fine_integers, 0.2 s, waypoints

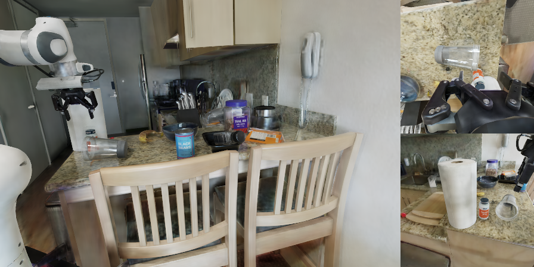R 427 207 181, 19 10 -98, -50 86 -1, 83. Camera -162 -553 331, 88 39 -27, 39 -92 -5
42736,20703,18148,-7643,28313,705,8275

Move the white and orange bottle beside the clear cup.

45491,22925,16843,-9051,26834,1613,8196
